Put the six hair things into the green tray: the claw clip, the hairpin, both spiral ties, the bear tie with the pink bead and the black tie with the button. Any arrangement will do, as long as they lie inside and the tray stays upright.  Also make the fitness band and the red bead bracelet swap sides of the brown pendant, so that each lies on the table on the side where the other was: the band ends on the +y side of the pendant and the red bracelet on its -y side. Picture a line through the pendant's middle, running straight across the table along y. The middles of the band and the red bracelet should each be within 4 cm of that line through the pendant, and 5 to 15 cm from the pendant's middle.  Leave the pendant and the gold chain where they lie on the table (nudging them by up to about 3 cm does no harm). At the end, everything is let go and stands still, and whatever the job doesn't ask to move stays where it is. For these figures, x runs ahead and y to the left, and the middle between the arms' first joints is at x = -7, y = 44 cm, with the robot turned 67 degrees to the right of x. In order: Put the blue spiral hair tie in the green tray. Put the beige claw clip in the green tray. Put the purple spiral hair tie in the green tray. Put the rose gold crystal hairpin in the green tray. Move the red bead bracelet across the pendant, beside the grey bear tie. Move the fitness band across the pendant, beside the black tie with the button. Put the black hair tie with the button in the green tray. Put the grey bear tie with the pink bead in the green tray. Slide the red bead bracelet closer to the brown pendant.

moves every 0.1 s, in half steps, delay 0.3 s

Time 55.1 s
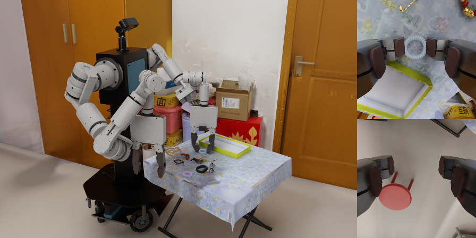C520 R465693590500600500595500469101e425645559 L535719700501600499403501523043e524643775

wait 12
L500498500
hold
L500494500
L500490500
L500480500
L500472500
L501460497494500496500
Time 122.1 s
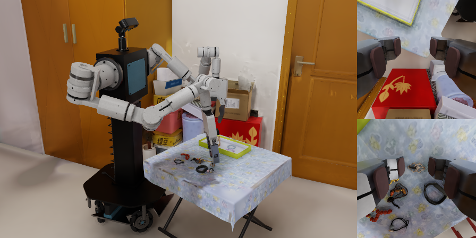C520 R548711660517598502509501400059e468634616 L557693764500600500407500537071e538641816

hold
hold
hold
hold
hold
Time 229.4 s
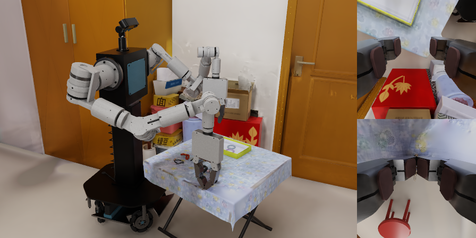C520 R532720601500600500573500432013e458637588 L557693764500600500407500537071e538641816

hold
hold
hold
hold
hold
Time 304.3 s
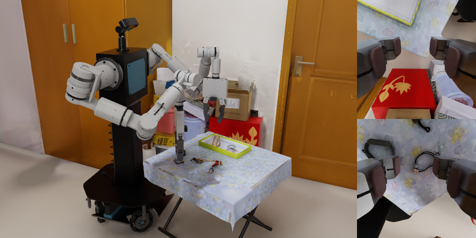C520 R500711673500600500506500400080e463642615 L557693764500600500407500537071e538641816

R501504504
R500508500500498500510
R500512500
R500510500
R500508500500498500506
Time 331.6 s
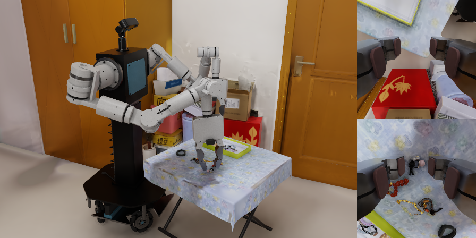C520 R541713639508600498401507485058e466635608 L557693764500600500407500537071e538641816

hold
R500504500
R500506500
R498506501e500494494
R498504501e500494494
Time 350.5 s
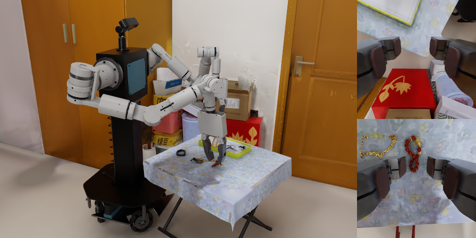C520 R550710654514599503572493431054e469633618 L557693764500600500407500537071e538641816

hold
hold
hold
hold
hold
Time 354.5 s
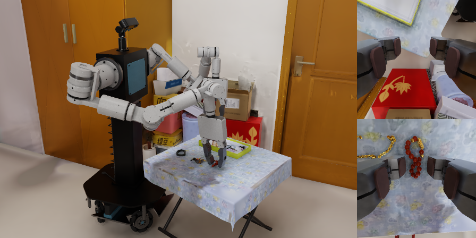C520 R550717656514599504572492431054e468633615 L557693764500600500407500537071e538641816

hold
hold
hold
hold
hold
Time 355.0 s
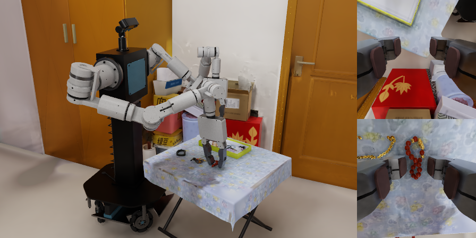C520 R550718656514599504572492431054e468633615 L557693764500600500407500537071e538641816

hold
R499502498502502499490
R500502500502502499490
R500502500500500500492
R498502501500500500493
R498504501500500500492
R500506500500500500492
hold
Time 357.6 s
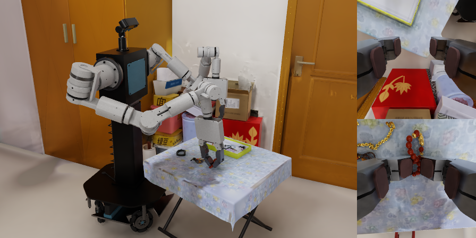C520 R546718652515599504572492431015e465637610 L557693764500600500407500537071e538641816

R499494498500500500516
R500492500500500500522
R498492501500500500517
R500494500500500500518
R500496500500500500513
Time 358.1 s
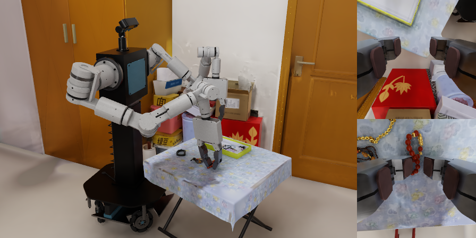C520 R544717650515599504572492431032e464639608 L557693764500600500407500537071e538641816

R500498500500500500505
hold
hold
hold
R497484499
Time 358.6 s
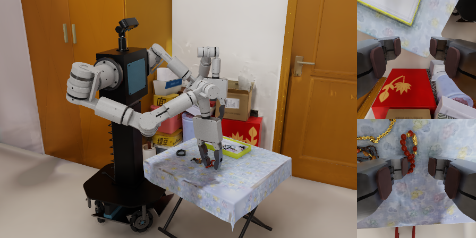C520 R544716650515599504572492431055e464638608 L557693764500600500407500537071e538641816

R496470499
R481456494
R468442488501500502500
R444454476499500504500
R427468469498502505500
R419484466498502505500
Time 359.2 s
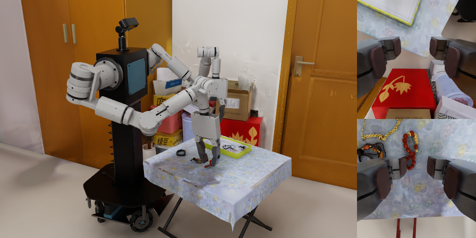C520 R540710649513599504572493431055e464637607 L557693764500600500407500537071e538641816

R413498466498500507500e471544479
R412502464e469546484
R410500469499500504500
R411500466498500507500
R413500466498500507500
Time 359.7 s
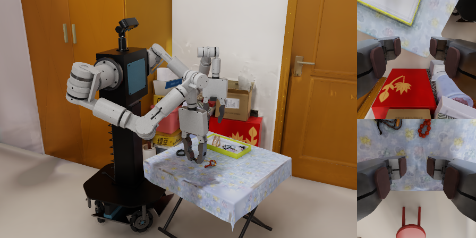C520 R519703641508600502572496431054e460641600 L557693764500600500407500537071e538641816

R410502465
R410502465499500504500e465538485
R428502471498500505500e474528492
R446502479499502504500
R472500489
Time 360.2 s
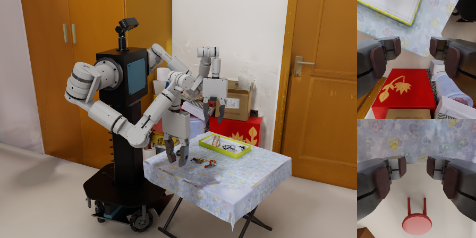C520 R495703632502600501572499431054e452650594 L557693764500600500407500537071e538641816

R495500498
hold
hold
hold
hold
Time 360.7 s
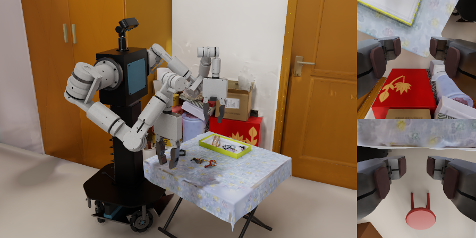C520 R485703628500600500572500431053e448654592 L557693764500600500407500537071e538641816

hold
hold
hold
hold
hold
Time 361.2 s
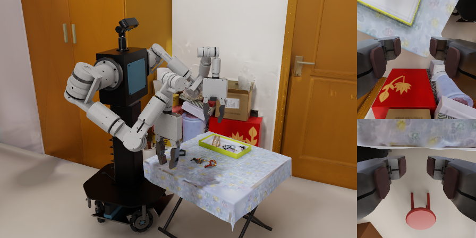C520 R485703628500600500572500430053e448654592 L557693764500600500407500537071e538641816

hold
hold
hold
hold
hold
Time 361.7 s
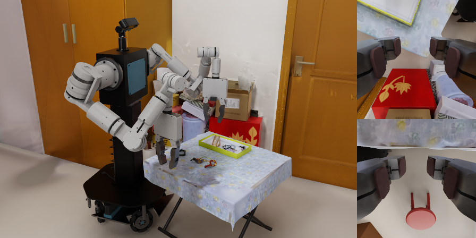C520 R485703628500600500572500430054e448654592 L557693764500600500407500537071e538641816

hold
hold
hold
hold
hold
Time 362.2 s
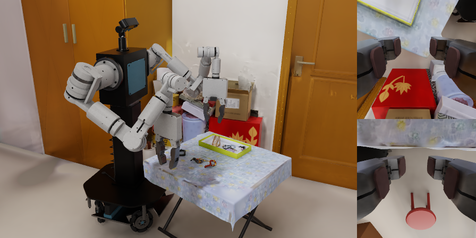C520 R485703628500600500572500430054e448654592 L557693764500600500407500537071e538641816

hold
hold
hold
hold
hold
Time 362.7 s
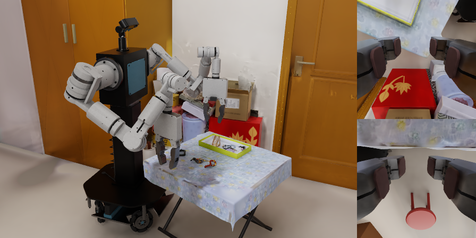C520 R485703628500600500572500430055e448654592 L557693764500600500407500537071e538641816

hold
hold
hold
hold
hold
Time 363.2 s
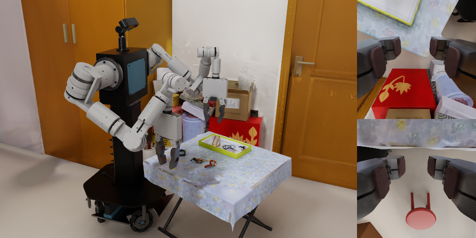C520 R485703628500600500572500430056e448654592 L557693764500600500407500537071e538641816

hold
hold
hold
hold
hold
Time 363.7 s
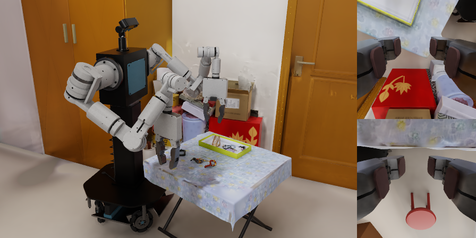C520 R485703628500600500572500430056e448654592 L557693764500600500407500537071e538641816

hold
hold
hold
hold
hold
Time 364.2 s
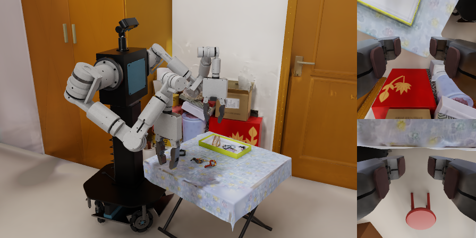C520 R485703628500600500572500430057e448654592 L557693764500600500407500537071e538641816

hold
hold
hold
hold
hold
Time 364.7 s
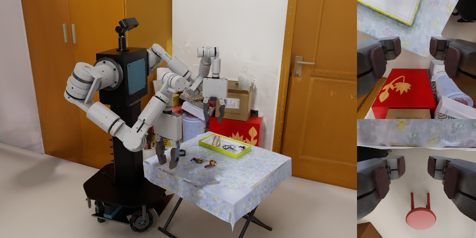C520 R485703628500600500572500430057e448654592 L557693764500600500407500537071e538641816

hold
hold
hold
hold
hold
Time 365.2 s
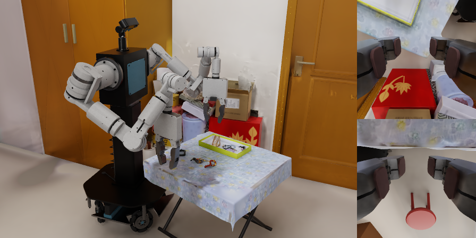C520 R485703628500600500572500430057e448654592 L557693764500600500407500537071e538641816

hold
hold
hold
hold
hold
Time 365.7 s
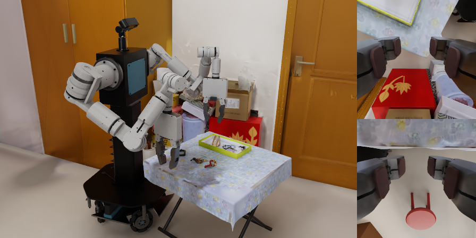C520 R485703628500600500572500430057e448654592 L557693764500600500407500537071e538641816

hold
hold
hold
hold
hold
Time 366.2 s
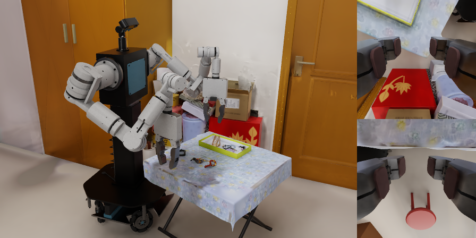C520 R485703628500600500572500430057e448654592 L557693764500600500407500537071e538641816

hold
hold
hold
hold
hold
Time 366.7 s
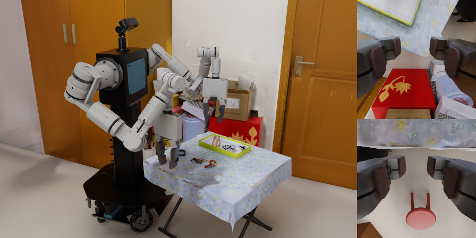C520 R485703628500600500572500430056e448654592 L557693764500600500407500537071e538641816

hold
hold
hold
hold
hold
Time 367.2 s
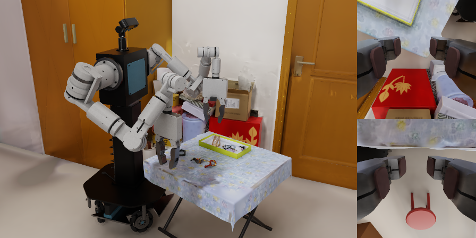C520 R485703628500600500572500430055e448654592 L557693764500600500407500537071e538641816

hold
hold
hold
hold
hold
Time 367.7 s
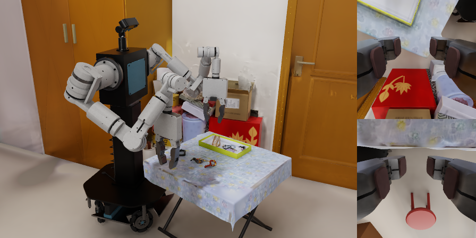C520 R485703628500600500572500430054e448654592 L557693764500600500407500537071e538641816

hold
hold
hold
hold
hold
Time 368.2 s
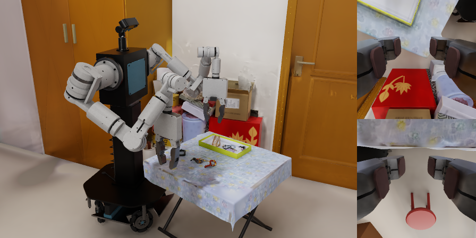C520 R485703628500600500572500430057e448654592 L557693764500600500407500537071e538641816

done
